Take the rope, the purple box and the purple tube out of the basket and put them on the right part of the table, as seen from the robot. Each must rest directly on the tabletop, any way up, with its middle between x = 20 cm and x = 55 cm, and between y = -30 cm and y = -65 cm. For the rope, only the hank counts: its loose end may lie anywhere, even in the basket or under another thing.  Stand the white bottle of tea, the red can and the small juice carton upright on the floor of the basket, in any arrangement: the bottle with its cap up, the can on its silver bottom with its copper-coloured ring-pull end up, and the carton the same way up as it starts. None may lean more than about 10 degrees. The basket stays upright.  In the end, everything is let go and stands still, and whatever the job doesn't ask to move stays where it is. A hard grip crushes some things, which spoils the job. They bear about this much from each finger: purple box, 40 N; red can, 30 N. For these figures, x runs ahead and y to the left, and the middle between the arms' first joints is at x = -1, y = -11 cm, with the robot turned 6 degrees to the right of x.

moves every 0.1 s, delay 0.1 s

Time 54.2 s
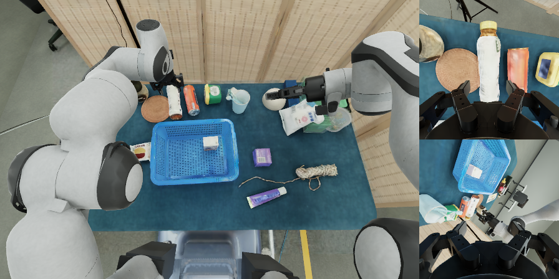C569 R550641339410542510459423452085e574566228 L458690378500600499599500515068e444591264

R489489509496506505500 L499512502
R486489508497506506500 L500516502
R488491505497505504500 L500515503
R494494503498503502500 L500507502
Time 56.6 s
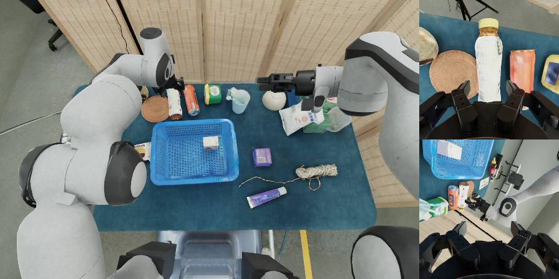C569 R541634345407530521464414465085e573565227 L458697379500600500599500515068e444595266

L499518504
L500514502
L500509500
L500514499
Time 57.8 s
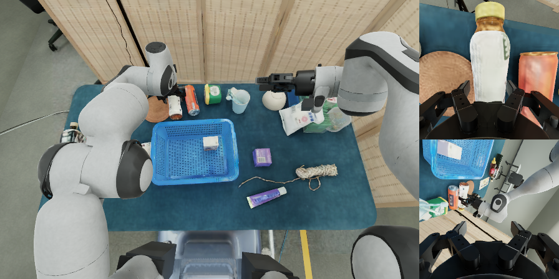C569 R541634345407530520464414465085e573565227 L458711380500600500599500516068e445603270

L501502500500500500460
L501500501500500500460
L499500500500500501460
L499501500500500500460
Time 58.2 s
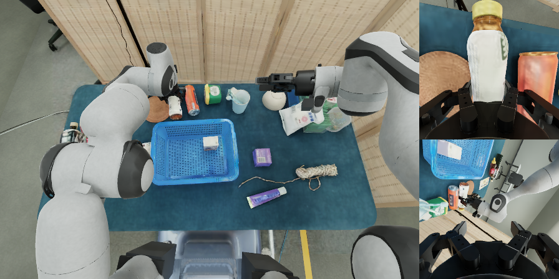C569 R541634345407530520464414465085e573565227 L459712380500600500599500516053e445603270

L499501500500500500460
L499501500500500500460
L499501500500500500460
hold
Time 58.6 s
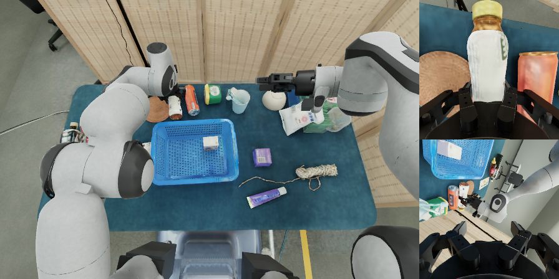C569 R541634345407530520464414465085e573565227 L458712380500600500599500516052e445602270

hold
L499488500
L499474500
L500460499
L502454497500501500490
L503459495501502500490
L502477496
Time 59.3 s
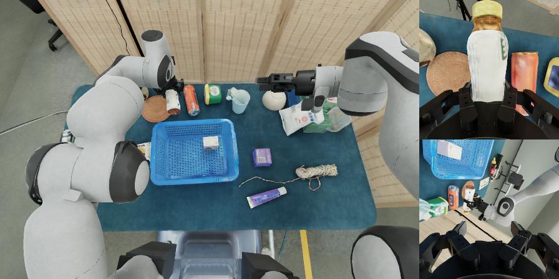C569 R541634345407530520464414465085e572565227 L458698380500600500599500515051e445596267

R493502501 L504476492503504499490
R487504502 L506471489505507499490
R482505504 L508460485506508499490
R489503504 L505471489503505499490
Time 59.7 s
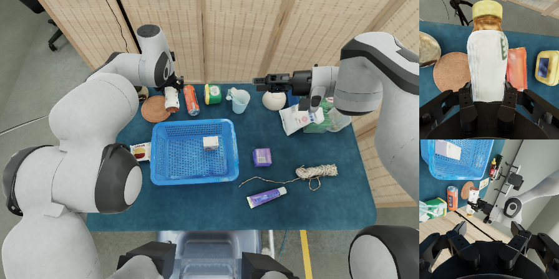C569 R538635346407531520464414465085e572566227 L460688377501600505600499508051e445587262

R486504504 L507479487505508499490
R480506505 L511481483509513498490
R479507505 L510478482508509498490
R478507506 L509476479507509498490
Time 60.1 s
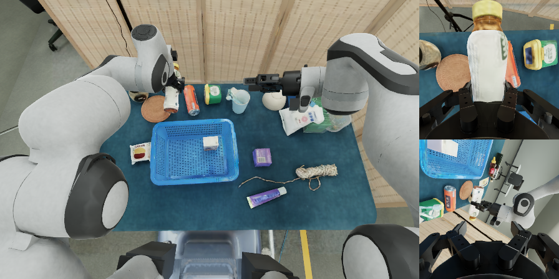C569 R531637347407531520464414465085e570566229 L463680372504599514600497494051e444576253

R478506506 L510482481509514497490
R471509507 L515483475512516496490
R467511508 L514481470511515497490
R471509508 L513480474511515497490
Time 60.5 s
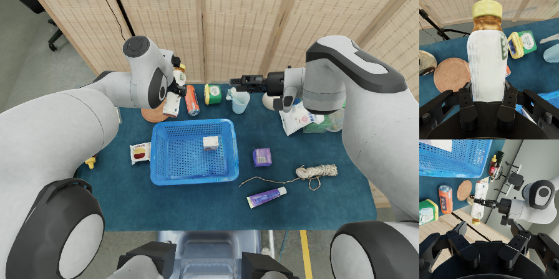C569 R520641349407531520464414465085e567567231 L468673363511596525596496474051e441566242

R474508507 L513482476511515497490
R484505505 L507488484507509498490
R485504504 L506489486506507498490
R487503504 L508488489506509498490
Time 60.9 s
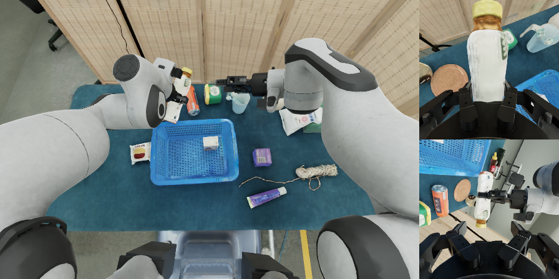C569 R511644351407531520464414465085e564569233 L472668355519592534590497457051e440559232

R483505504 L509487486507508498490
R486505504 L506490488504506499490
R491502504 L504491494504504499490
R494501503 L503493496503503499490
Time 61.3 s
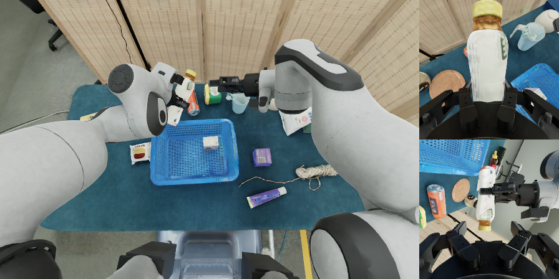C569 R505645353407531520464414465085e563570235 L474665350524589538585499448051e439557228

R492502503 L503493495503503499490
R491503503 L504493494502503499490
R492502503 L503492496502503499490
R493502502 L502493496502502500490
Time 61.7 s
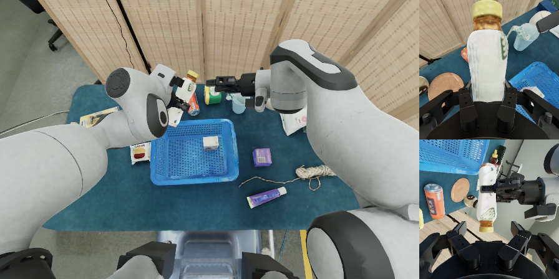C569 R502646353407531520464414465085e562571236 L475665349527588539583499445051e439556226

R494502502 L503493496502502500490
R496501502 L503494497
R498500502 L501495498
L500495500
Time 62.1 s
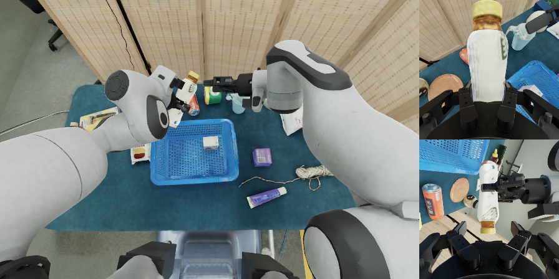C569 R500647354407531520464414465085e562572236 L476664348528587540582500443051e440556225

L501495500
L502495500
L501495500
L500496499
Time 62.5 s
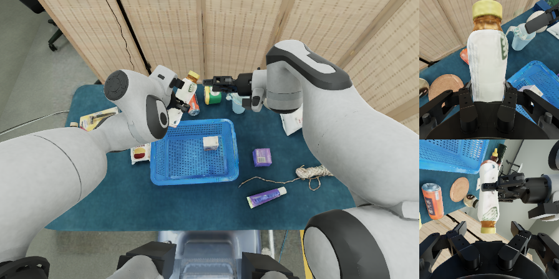C569 R500647354407531520464414465085e561572236 L476663348528587540582500443051e440556225

L500499499
hold
hold
hold
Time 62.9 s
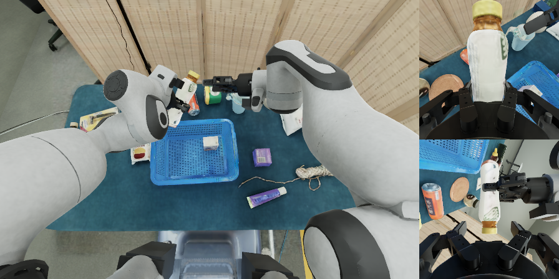C569 R500647354407530520464414465085e561572236 L476663348528587540582500443051e440555224

R491502501
R482505503
R474508505
R474508507
R486504505
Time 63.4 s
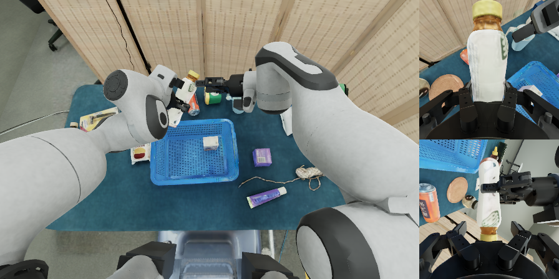C569 R492649355407530520464414465085e559573238 L476663348528587540582500443051e440555224

R489503504
R488504504
R483505504
R487504503
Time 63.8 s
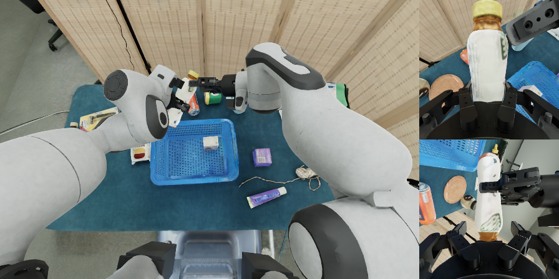C569 R487651356407530520464414465085e558575240 L476663348528587540582500443051e440555224

R493502503
R495501503
R493503503
R492503503
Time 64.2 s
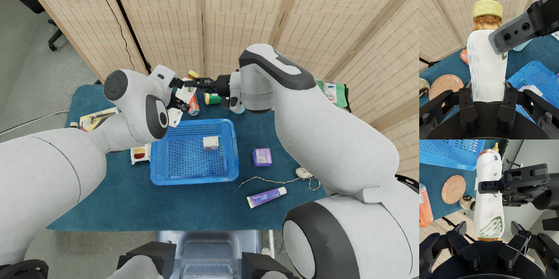C569 R483652357407530520464414465085e556577241 L476663348528587540582500443051e440555224

R493502503
R493502502
R495501502500500500460
R497500501500500500460
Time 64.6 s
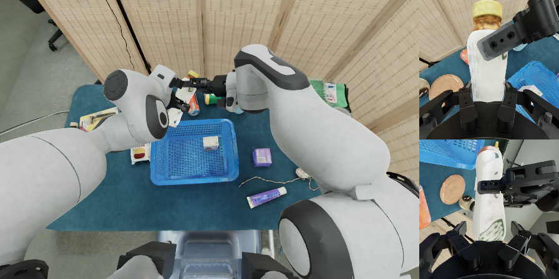C569 R481653358407530520464414465084e555578242 L476663348528587540582500443051e440555224

R500500501500500500460
R500500501500500500460
R500500500500500500460
R499500500500500500460
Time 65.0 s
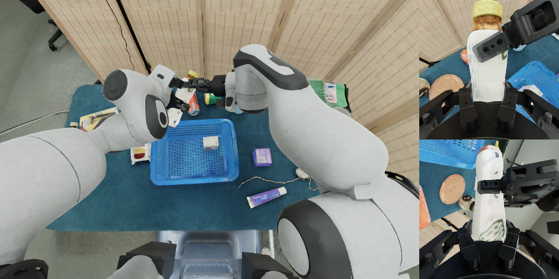C569 R480653358407530521464414465058e555578242 L476663348528587540582500443051e440555224

R499500500500500500460
R499500500500500500460
L501499500500500500525
L501499500500500500525
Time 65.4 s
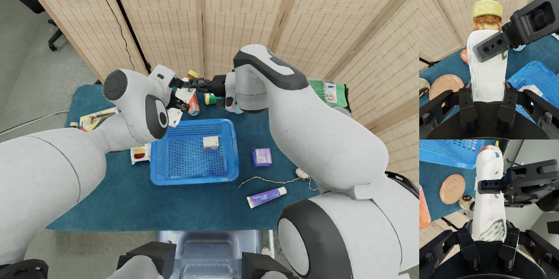C569 R480653358407530521464414465057e555578242 L476663348528587540582500443051e440555224

L497488494500500500525
L493478488500500500519
R504496497503498499490 L483472488497497501511
R508493494506497498490 L476475493495494502500
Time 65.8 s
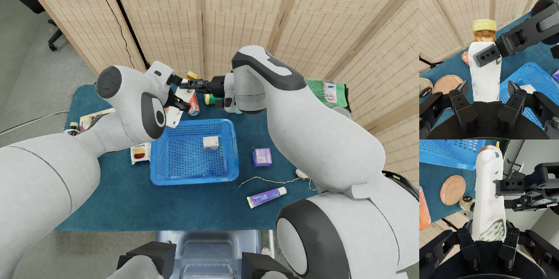C569 R480654358407531521463414464057e555578242 L475655345528587541582500443075e440553219

R508495491505497497490 L479484499495495503500
R510496486508496495490 L480492508492492504500
R513494482512494493490 L476498516489487505500
R518492479514494492490 L471501525487486507500
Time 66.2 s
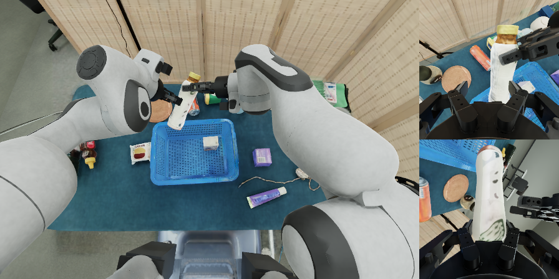C569 R483652354408534519461422451057e556574239 L467648346521591536588498453077e439552215

R519492478515494492490 L475505526488486506500
R517494478515493492490 L488512523488485505492
R516494478514493492490 L495516522489485504492
R517493478514493492490 L505521519490487503494
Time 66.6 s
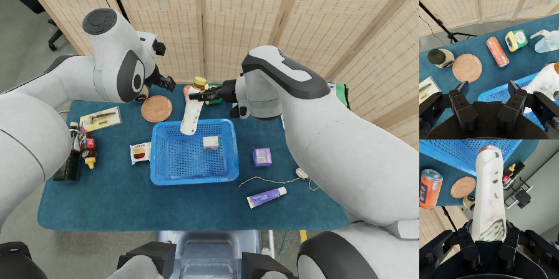C569 R490650346411541519458440432057e557567231 L459650355508597522596499474071e437557228

R518493478515494492490 L512525516492487502500
R517494476515494492490 L518527512494488502500
R516495474515494493490 L519527511495490502500
R515496470514494493490 L518526511495490501500
